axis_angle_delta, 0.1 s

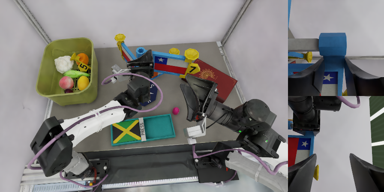R 203 -113 408, 55 83 7, -16 2 99, 70. L 392 -13 332, 100 0 1, -1 1 100, 38. Camera -33 32 816, 45 -3 -89, -7 -100 -1

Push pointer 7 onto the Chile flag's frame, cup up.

right position: 0.0 0.0 0.0; rotation: -0.07 0.20 -0.98 0.1; gripper: 7.0
left position: -0.1 0.1 -0.8; rotation: 0.94 0.33 0.04 0.3; gripper: 0.0
